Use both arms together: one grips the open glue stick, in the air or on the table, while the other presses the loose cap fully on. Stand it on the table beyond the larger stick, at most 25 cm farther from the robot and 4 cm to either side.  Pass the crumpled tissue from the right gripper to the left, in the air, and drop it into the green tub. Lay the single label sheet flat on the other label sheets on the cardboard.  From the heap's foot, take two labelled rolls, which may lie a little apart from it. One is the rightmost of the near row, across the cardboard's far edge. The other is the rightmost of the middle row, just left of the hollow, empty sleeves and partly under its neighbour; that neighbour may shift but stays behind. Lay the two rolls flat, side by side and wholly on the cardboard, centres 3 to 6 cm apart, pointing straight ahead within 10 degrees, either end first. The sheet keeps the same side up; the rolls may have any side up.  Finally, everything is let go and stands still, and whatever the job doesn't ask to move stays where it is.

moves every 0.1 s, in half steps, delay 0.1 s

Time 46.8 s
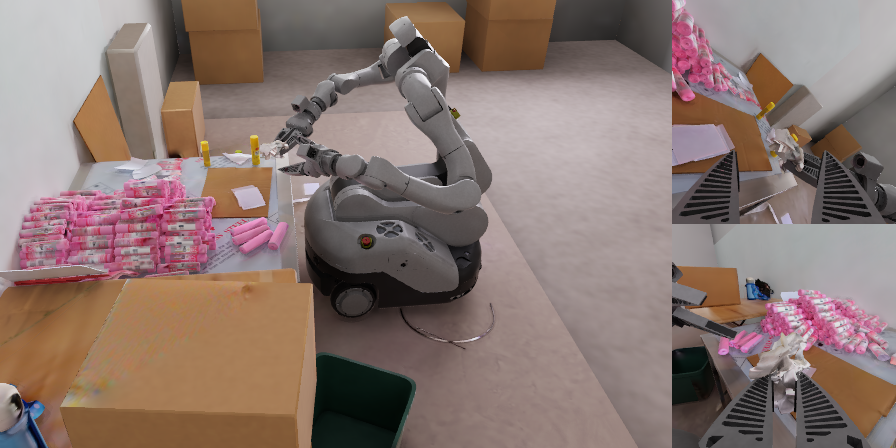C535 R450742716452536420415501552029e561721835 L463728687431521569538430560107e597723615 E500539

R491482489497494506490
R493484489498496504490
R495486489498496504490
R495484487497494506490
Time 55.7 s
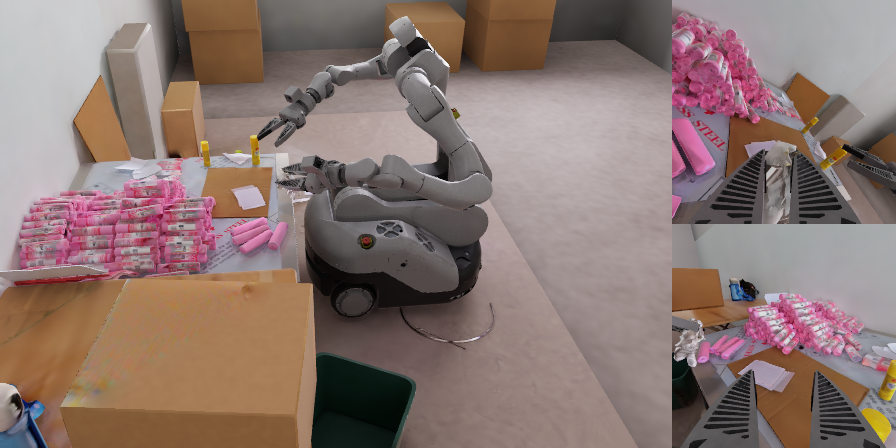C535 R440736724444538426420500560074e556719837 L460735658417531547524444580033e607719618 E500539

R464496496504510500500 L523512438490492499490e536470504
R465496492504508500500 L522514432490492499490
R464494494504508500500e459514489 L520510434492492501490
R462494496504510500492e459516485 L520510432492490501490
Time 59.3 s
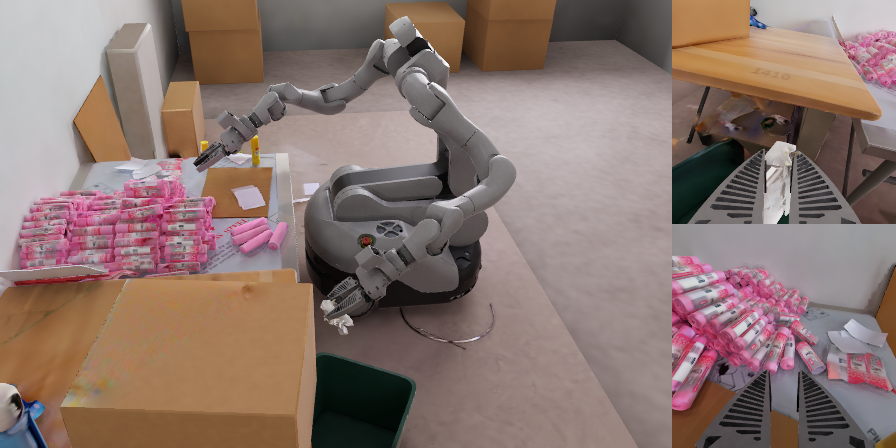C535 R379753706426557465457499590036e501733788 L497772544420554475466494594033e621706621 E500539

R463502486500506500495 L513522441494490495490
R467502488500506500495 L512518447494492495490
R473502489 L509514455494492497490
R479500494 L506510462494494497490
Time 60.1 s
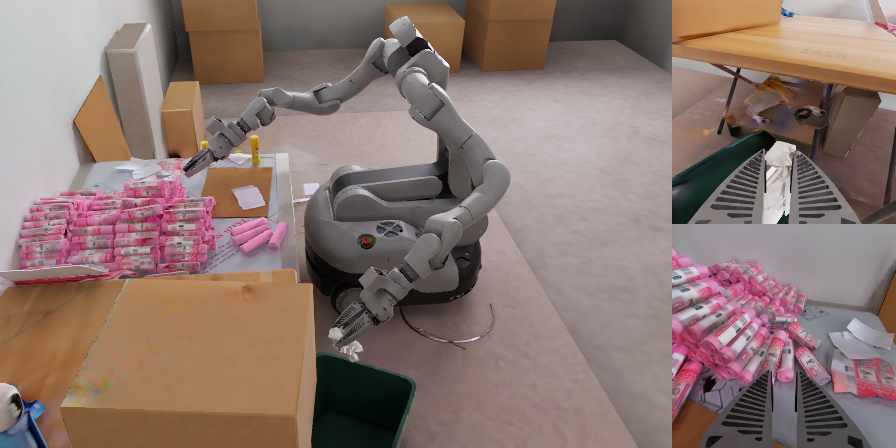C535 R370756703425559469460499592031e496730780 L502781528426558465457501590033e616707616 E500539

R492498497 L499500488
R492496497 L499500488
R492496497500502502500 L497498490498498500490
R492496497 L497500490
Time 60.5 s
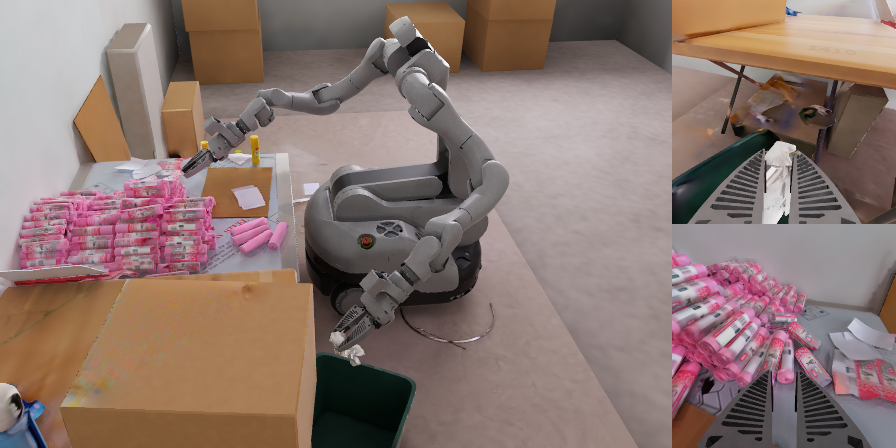C535 R369756702425559469461499592031e496729779 L503782525427558463456502590033e616708616 E500539

R492498499 L499500490
R494496501 L499500492498500500540
R496496500 L496496496498500500540
R496496500 L494494499498500500540
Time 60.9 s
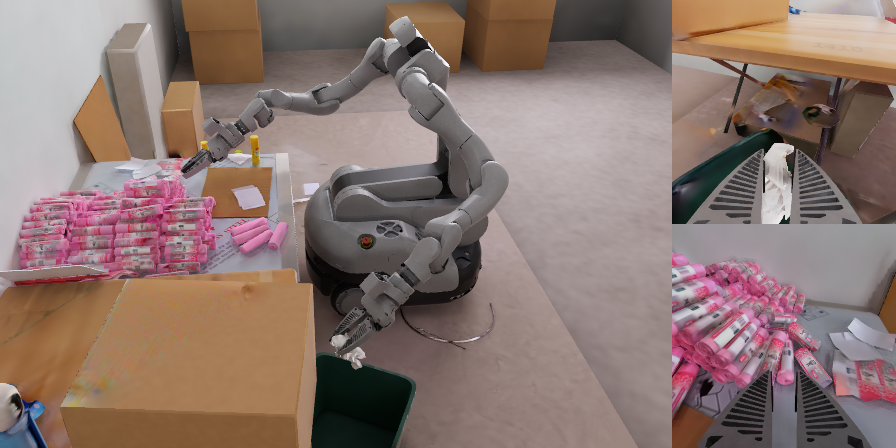C535 R368757702425559469461499592031e496729779 L503783524428558462456503590050e615708616 E500539

R496496500 L496494498500500502540
L496496500500500502533
L496496500500500500517
L496494500
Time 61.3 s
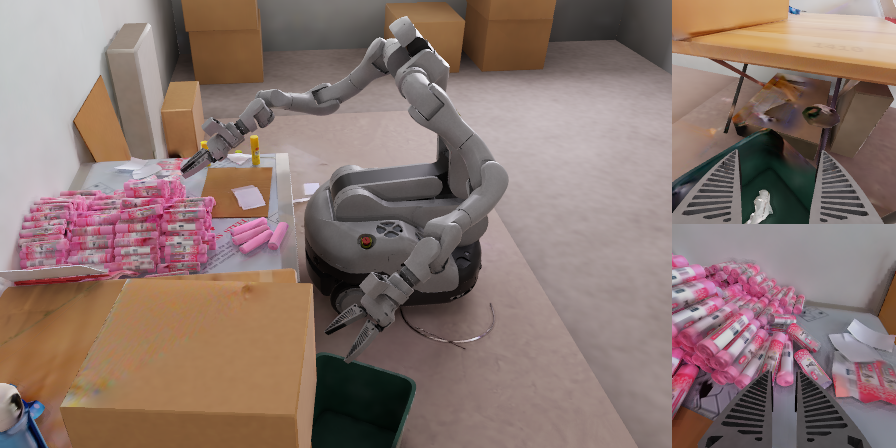C535 R368756702425558469461498592031e496729779 L503782524428558462455503589101e615708616 E500539

L498496500
hold
hold
hold
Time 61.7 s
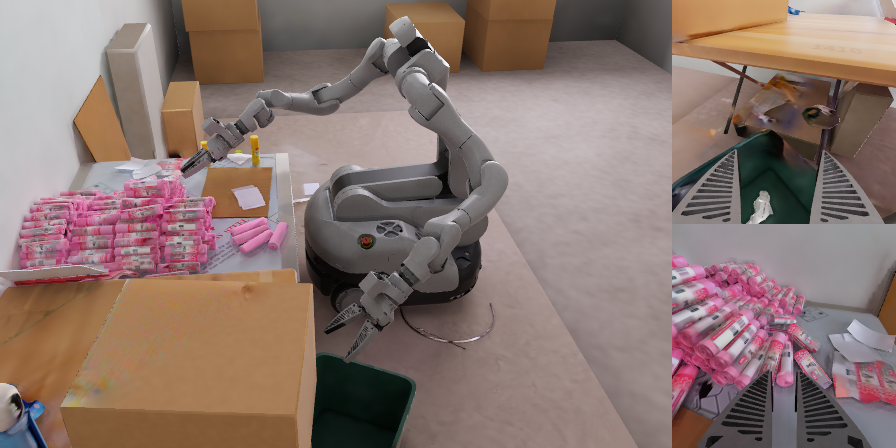C535 R368756702425558469461498592031e495729778 L502782524428558462456503590102e615708615 E500539

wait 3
R492502497
R486506496500502498500
R473514493
R463518488
R461522490500502500500
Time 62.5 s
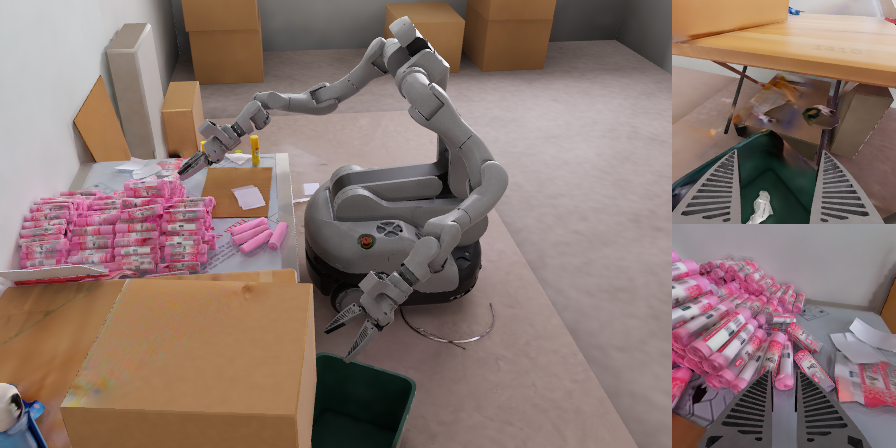C535 R364759701425559470462498592031e494728776 L502782524428558462456503590102e615708615 E500539

R465522490
R477524491
R485522494
R492518497
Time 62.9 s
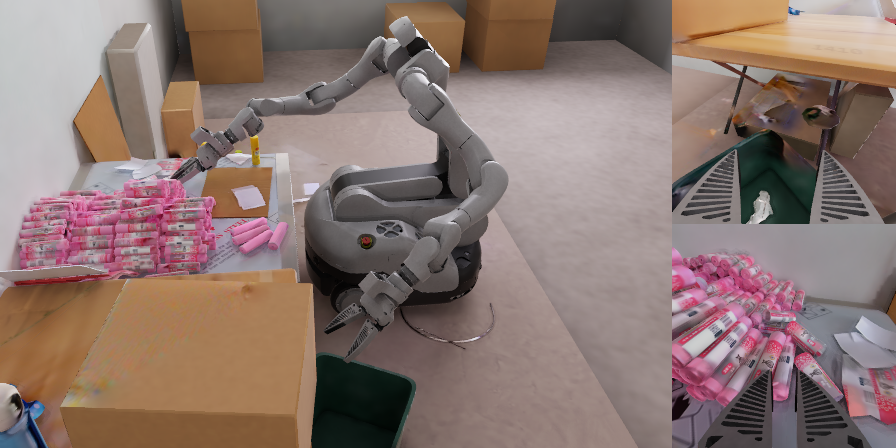C535 R358765699425559471463498593031e492725772 L502782524428558462456503590102e615708615 E500539

R496514498
R498506500500502498495
R500502500500502498495
R502500500500500500490
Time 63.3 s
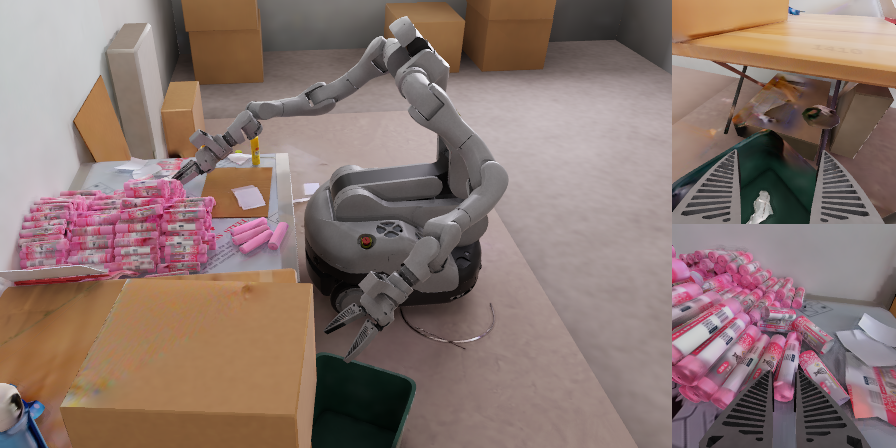C535 R357766699425559471463498593027e492725771 L502782524428558462456503590102e615708615 E500539

R502502500500500500490
R502504502500500498490
R502504500500500498491
R502502500500500500495
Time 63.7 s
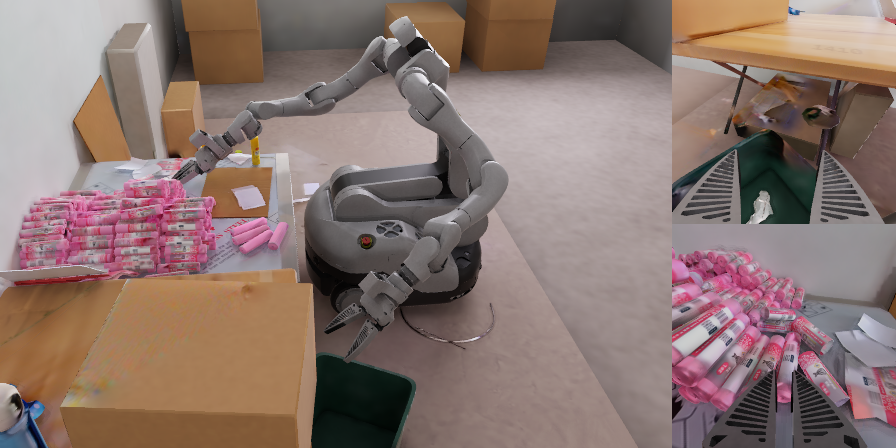C535 R357766699425559471463498593019e492725771 L502782524428558462456503590102e615708615 E500539

R502502500500500500495
R510500503500500500495
R515500506500500500505
R531500512
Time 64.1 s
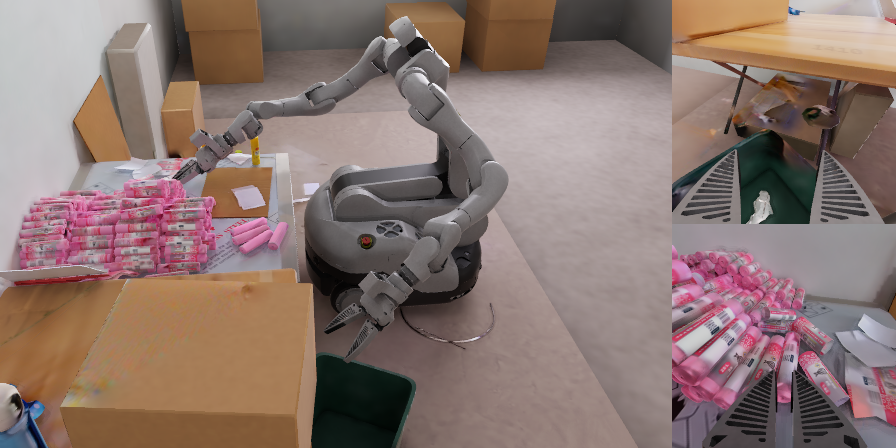C535 R358765699424559471463498593019e492726771 L502782524428558462456503590103e615708615 E500539

R540500517
R552500520
R556496522500504500500
R562488523500508500500e545540509
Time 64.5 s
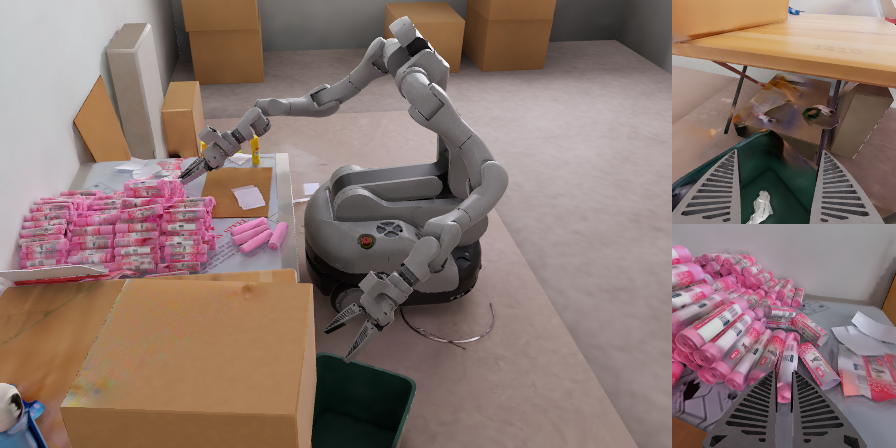C535 R366763702424559471464498593019e497730776 L502782524428558462456503590103e615708615 E500539

R566482519500510502500
R571480512500512502500
R571478512498514502500
R546488503498508502500e545528473
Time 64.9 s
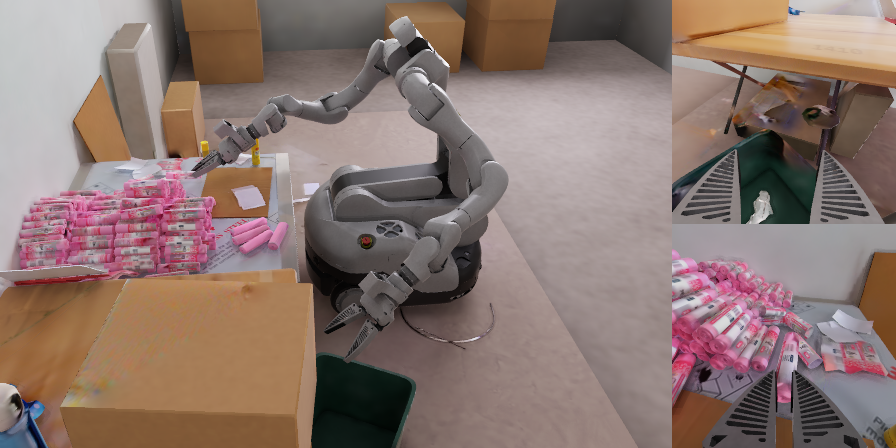C535 R379757707420557479473498596019e507738776 L502782524428558462456503590103e615708615 E500539

R546500505498504502500e553532472
R561504513498506502500
R572510518500506502500
R568512524500506502500
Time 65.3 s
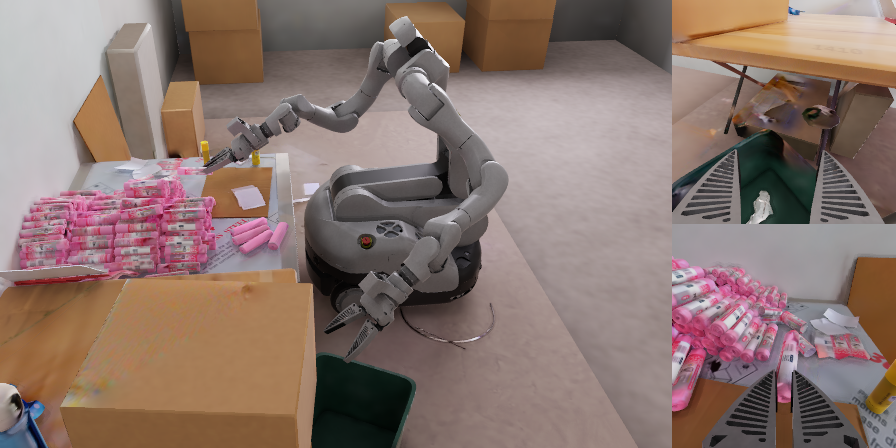C535 R388756708419555481476499597019e516743773 L502782524428558462456503590103e615708615 E500539

R565514529500508502500e587532482
R565514531500508504500e595530474
R573522514498504500500
R561518515500504500500
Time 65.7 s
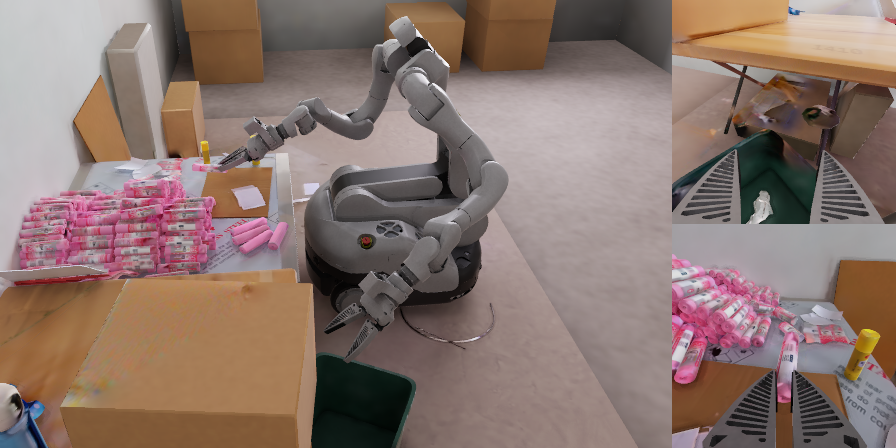C535 R400757713416552485481498598019e530749771 L502782524428558462456503590103e615708615 E500539

R542510519
R535508514500504502500e561508481
R528504515e564506471
R534512504
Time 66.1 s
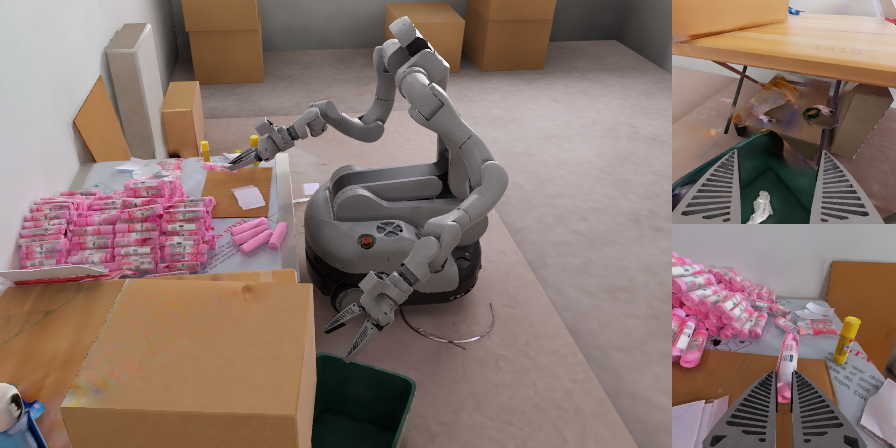C535 R408758717415551487483498599019e542751771 L502782524428558462456503590103e615708615 E500539

R523508507498502500500
R517504510
R511500505e534498480
R509500505500502502500e535498472
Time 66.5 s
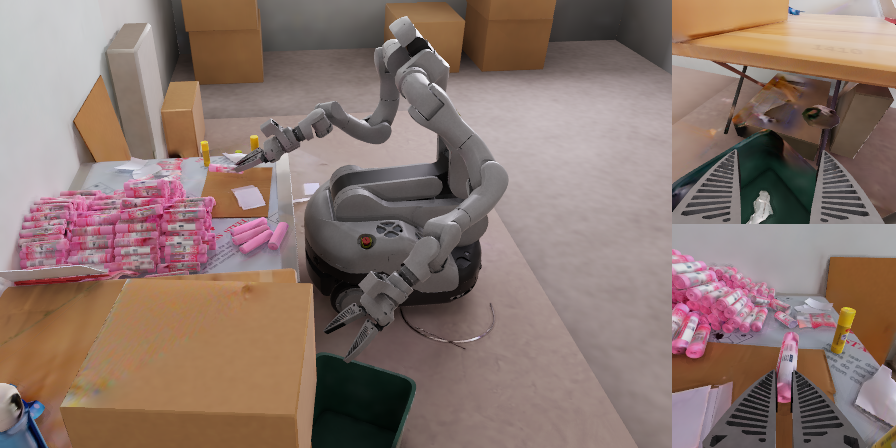C535 R411759718415551487484498599019e547751770 L502782524428558462456503590103e615708615 E500539

R516506502
R515504506
R511500505
R508500505e522498486
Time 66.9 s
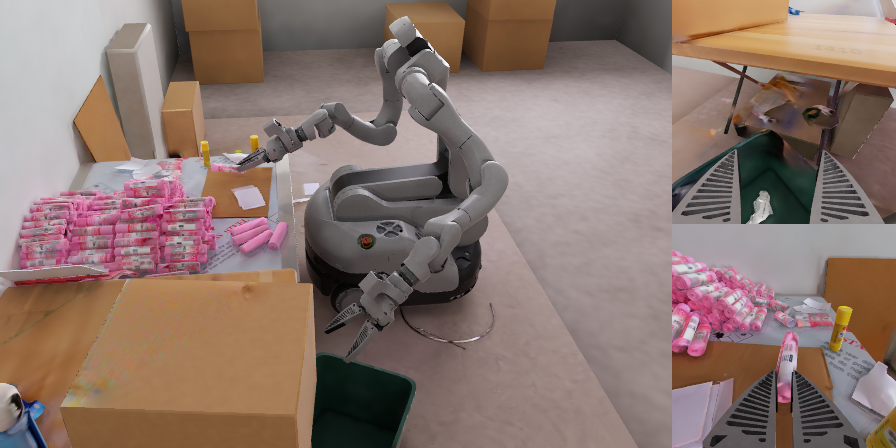C535 R414759718415551487485499599019e552751767 L502782524428558462456503590103e615708615 E500539

R504502504e518498486
R504504500
R500500504
R500500504
